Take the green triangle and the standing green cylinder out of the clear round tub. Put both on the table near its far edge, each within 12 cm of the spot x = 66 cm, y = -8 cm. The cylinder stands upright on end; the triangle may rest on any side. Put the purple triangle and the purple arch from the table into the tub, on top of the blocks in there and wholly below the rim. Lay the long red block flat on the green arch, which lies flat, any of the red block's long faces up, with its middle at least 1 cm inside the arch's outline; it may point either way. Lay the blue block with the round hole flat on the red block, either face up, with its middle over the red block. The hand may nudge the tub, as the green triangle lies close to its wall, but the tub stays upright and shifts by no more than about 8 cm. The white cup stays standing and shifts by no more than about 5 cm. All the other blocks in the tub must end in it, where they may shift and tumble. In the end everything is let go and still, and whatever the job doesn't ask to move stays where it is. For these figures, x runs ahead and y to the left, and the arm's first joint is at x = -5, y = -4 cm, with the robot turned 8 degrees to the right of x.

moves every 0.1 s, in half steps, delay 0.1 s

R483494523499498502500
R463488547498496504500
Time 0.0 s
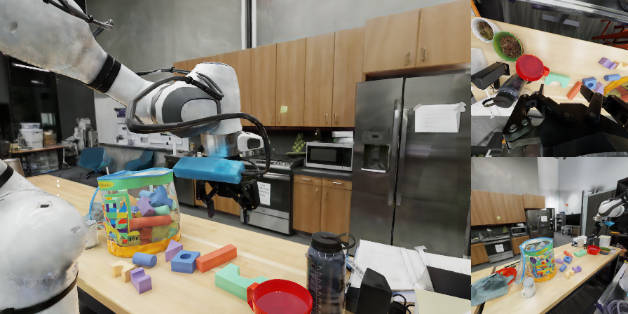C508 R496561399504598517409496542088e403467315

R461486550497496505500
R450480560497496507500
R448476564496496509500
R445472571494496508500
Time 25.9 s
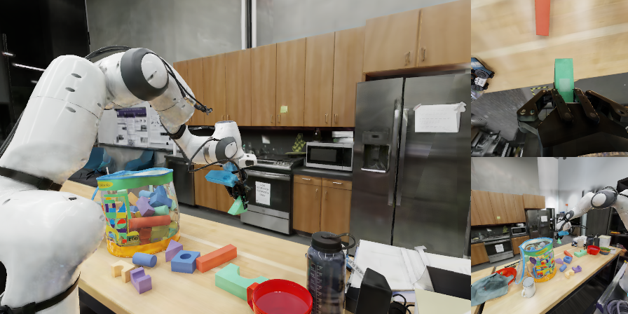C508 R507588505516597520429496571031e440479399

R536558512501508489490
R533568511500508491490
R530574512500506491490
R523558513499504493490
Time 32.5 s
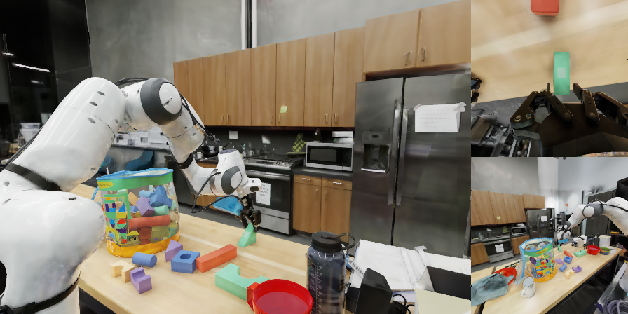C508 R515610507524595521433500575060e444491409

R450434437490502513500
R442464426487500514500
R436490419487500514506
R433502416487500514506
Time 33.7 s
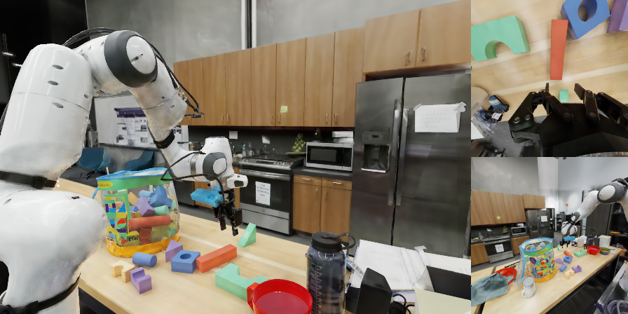C508 R492603477508599506434501575066e436472391

R460494464495498511500
R466494473496498509500
R470494479496498509500
R472496480496498509500
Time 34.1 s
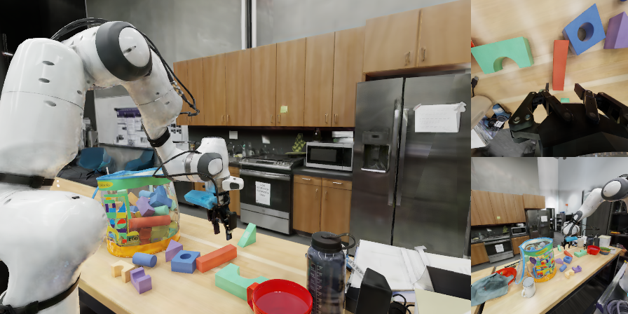C508 R487603470505600503434501575066e435469387

R473496483497498507500
R475496486498498508500
R476494489498498508500
R476494489498500508500
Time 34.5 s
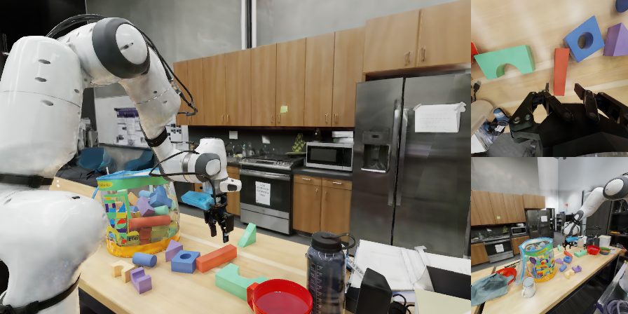C508 R485604467504600501434502575066e434468386

R478494490498500508500
R480492495499500506500
R484492501499500506500
R487492505499500506500
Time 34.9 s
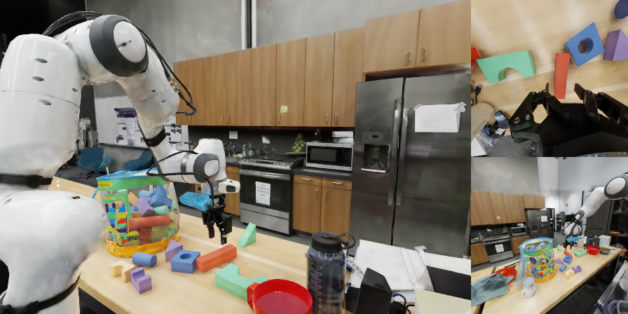C508 R483604465503600500434502575066e434467385

R489492506
R490492507
R489492508
R491492509
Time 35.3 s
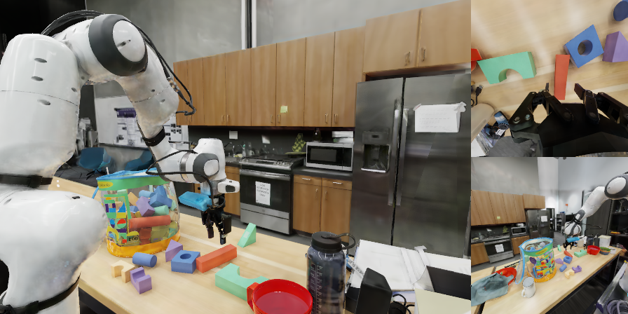C508 R482604464502600500434502575066e434467384

R496494509
R501496507
R505500504
R505502503
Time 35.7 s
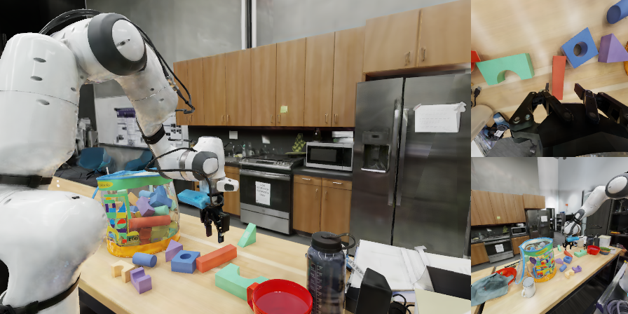C508 R481602465500600500435500576066e433467384

R504504502
R502504501
R502504501
R501504503
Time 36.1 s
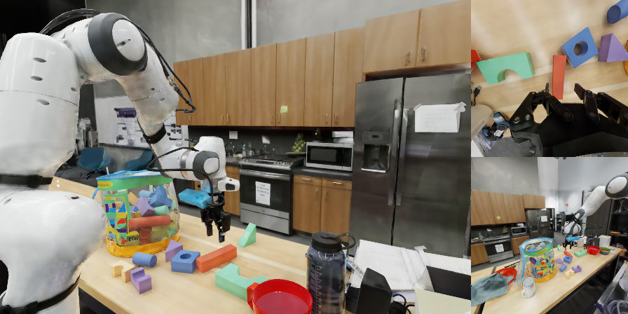C508 R482602465500600500434500575066e434467384

R502504501
R502504501
R502504501
R502504501
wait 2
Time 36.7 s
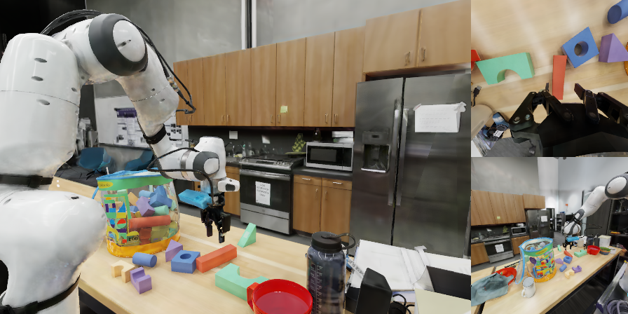C508 R482603465500600500434500575066e434467384

hold
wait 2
R502526501
R504550502
R505548504
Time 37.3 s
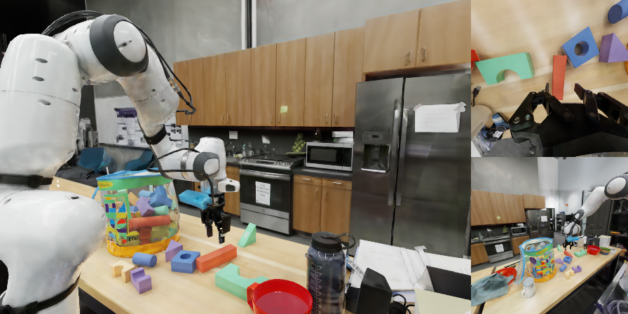C508 R482604465499600500434500575066e434468385

R505558504
R504554506
R504550506
R504536506
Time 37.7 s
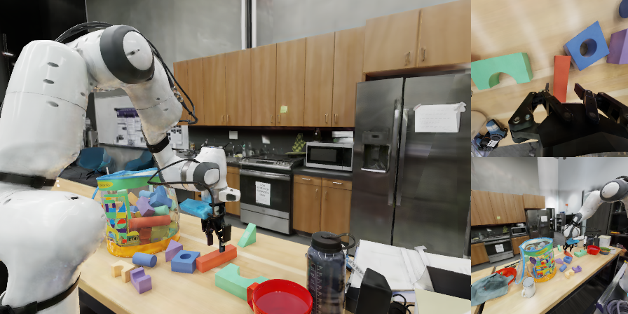C508 R482612465499600499434500576066e435471390

R504530506
R503526508
R503524508
R504522506
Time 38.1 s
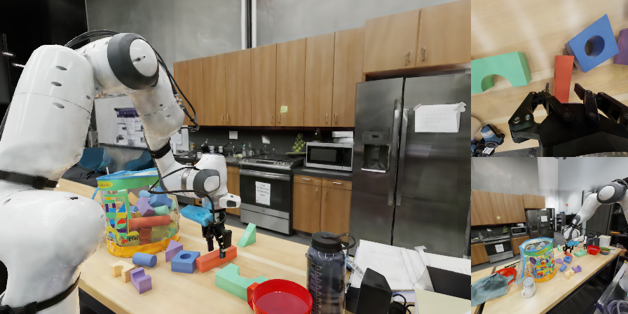C508 R482617465499600499434500576066e437473393

R504522506
R504522506
R502520505
R502514505
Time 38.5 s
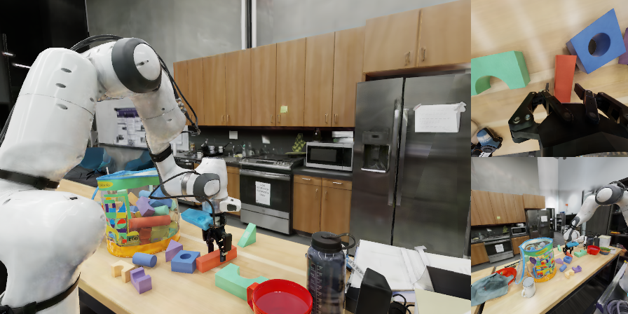C508 R482620465499600499434500576066e437474395

R502508505
R502504505
R502502505
hold
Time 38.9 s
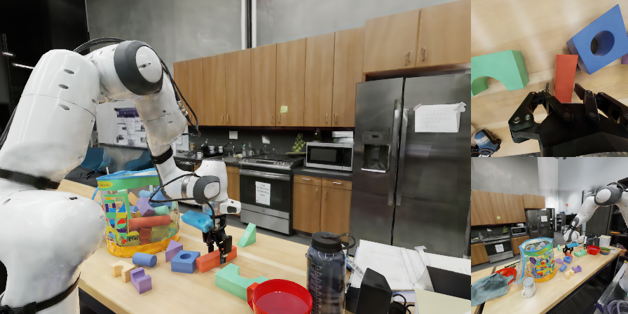C508 R482621465499600499434500575066e438475396

hold
hold
hold
hold
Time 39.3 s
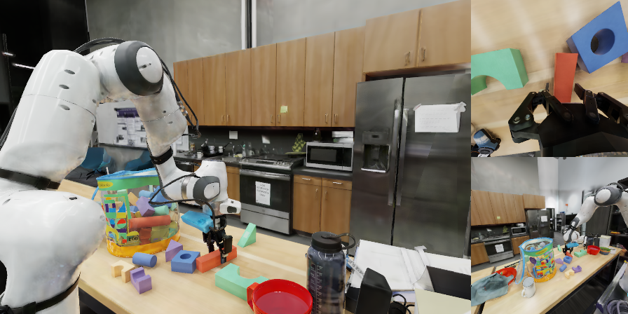C508 R482621466500600500434500575066e438475396

R499500497500500500460
R499500497500500500460
R499498497500500500460
R499498497500500500460
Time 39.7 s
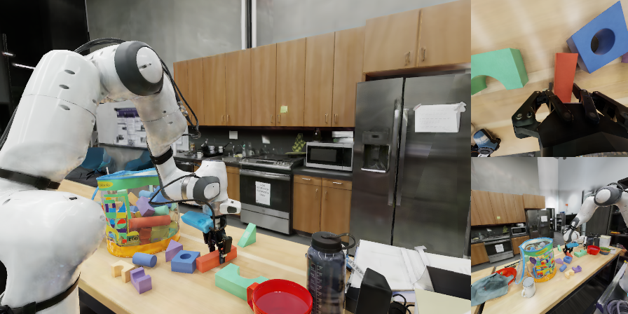C508 R482621466500600500434500575048e438475396

R499498497500500500460
R499498497500500500467
R499500497500500500468
R499500497500500500468
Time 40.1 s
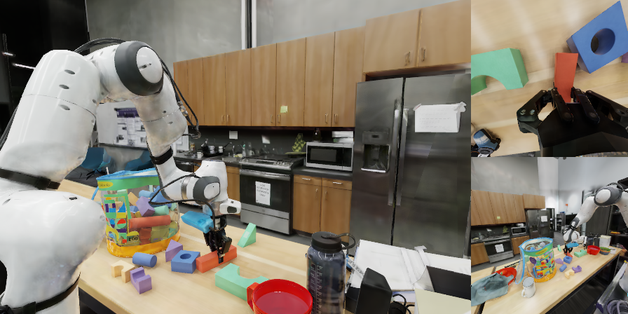C508 R482621466500600500434500575032e438475396

R499498497500500500468
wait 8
R498468499
R500438500
R503410488500508500490
R507394475498518499490
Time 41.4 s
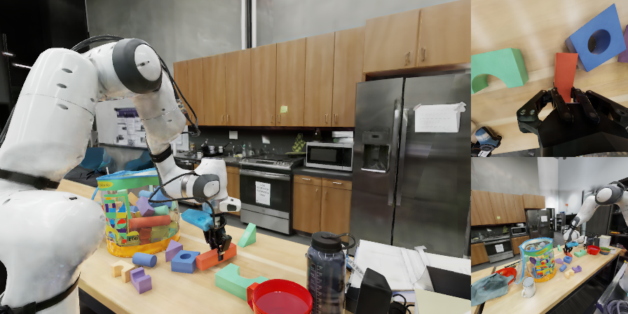C508 R482618467500600501434499576032e437474394

R514412456496532498490
R515438443496544498490
R516468437494550499490
R520486434494552499490
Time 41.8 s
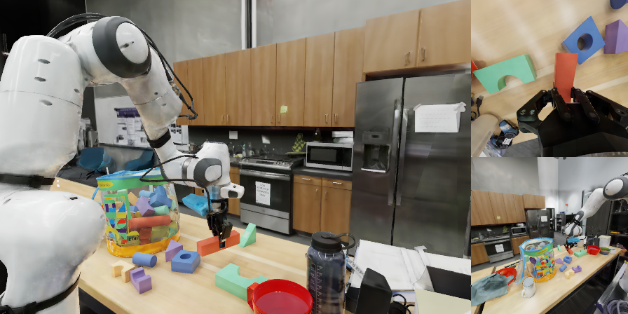C508 R485606462499600503447497585032e435468385

R521494437492552498490
R521496441494554499490
R522494444495554497490
R522494444495554497490
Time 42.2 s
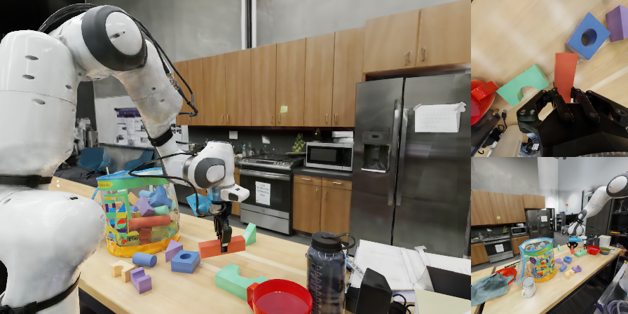C508 R489606452498600502474498597032e435465380

R523492447495554496490
R525492447497554496490
R525492447497554496490
R525492447497554496490
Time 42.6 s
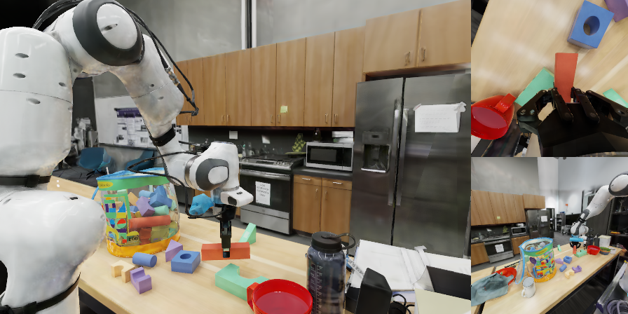C508 R491605445498600501498499600032e435464377

R526492448497554496490
R527492446497554496490
R529492447498554495490
R530492446498554495490
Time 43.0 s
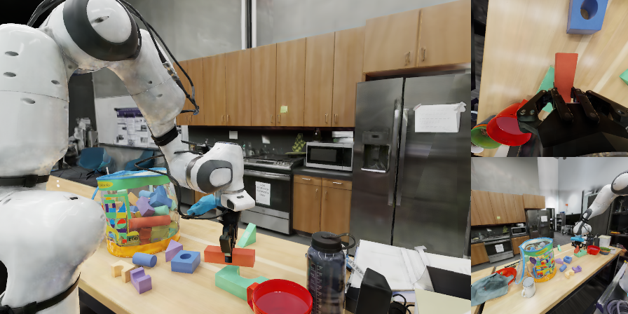C508 R494605437498600501525499597032e435463373

R530494446497554496490
R530494446497552496490
R524494463497538496490
R521504470497530496490
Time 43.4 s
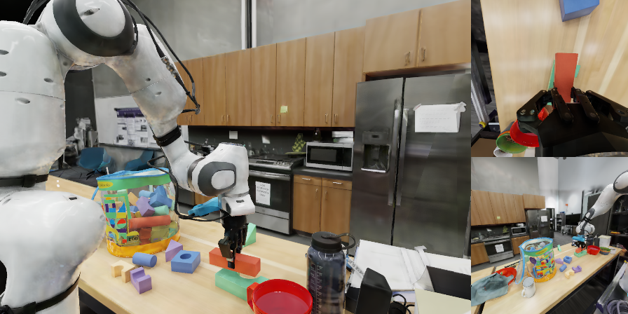C508 R498605430498600501549500587032e436462370

R517512477497526496490
R516516481497522496490
R515520487497516496490
R514522493497512496490
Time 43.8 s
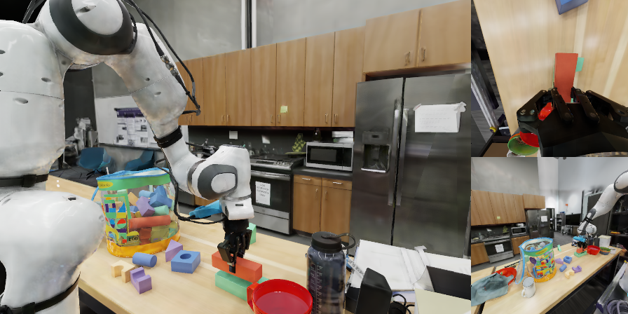C508 R499606426499600501558500582032e436462369

R514526498497508496490
R515528500497508496490
R514528502496506498490
R512528503
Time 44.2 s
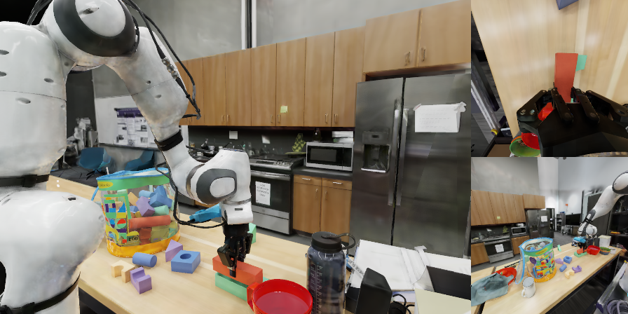C508 R499609425500600501560499580032e436462371

R511522505
R510516507
R512512508
R512508508
